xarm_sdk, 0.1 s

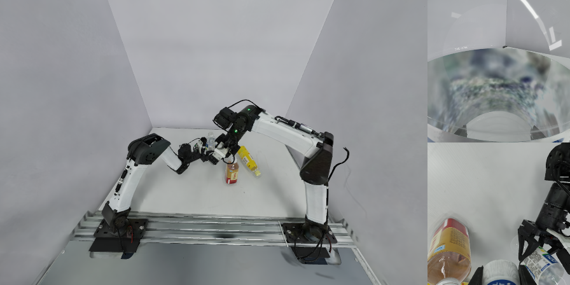R 250 -17 228, 11 35 -93, 52 78 35, 28. L 432 32 93, 58 -81 -3, -81 -58 0, 58. Camera -174 13 676, 75 0 -66, 2 -100 1
right.set_servo_cartesian([250.3, -16.8, 227.9, 159.5, -5.5, 148.5])
right.set_gripper_position(236)
left.set_servo_cartesian([431.6, 31.9, 93.2, -179.5, -88.0, -54.8])
left.set_gripper_position(484)

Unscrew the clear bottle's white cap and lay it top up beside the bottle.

right.set_servo_cartesian([258.6, -9.4, 213.3, 160.0, -4.5, 143.0])
right.set_gripper_position(0)
left.set_servo_cartesian([443.3, 30.2, 76.2, -162.7, -89.9, -74.8])
left.set_gripper_position(143)
